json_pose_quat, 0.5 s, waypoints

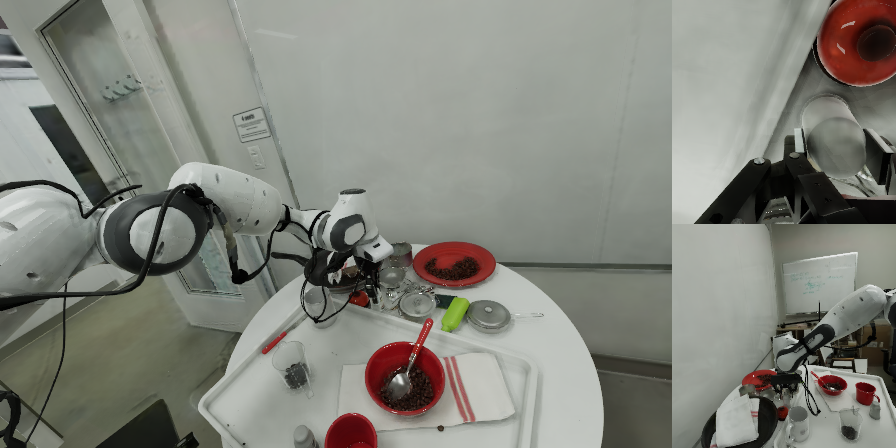R 755 54 47, -1 -1 -100, 85 53 -1, 41. Camera 295 -426 597, 57 72 -39, 69 -68 -24
{"arm": {"position": [0.755, 0.054, 0.047], "rotation": [0.001, 0.485, 0.874, -0.007], "gripper": 0.041}}

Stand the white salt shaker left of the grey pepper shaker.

{"arm": {"position": [0.760, 0.055, 0.047], "rotation": [0.000, 0.486, 0.874, 0.000], "gripper": 0.000}}
